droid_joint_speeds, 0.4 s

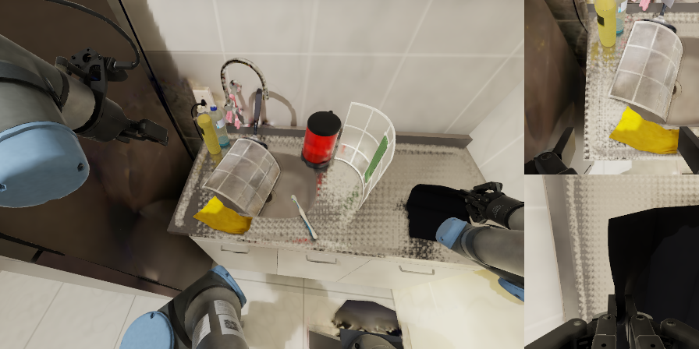R joints -121 -111 -131 17 115 72, 487 -575 124, 78 3 -63, -63 7 -77, 9. L joints -46 -55 -110 -84 71 40, 378 325 411, 47 0 -88, 0 -100 0, 88. Camera 77 5 745, 56 11 -82, 12 -99 -5

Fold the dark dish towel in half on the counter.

[-0.09, -0.15, -0.18, 0.61, 0.13, 0.04, 1.00, 0.00, 0.00, 0.00, 0.00, 0.00, 0.00, 0.00]
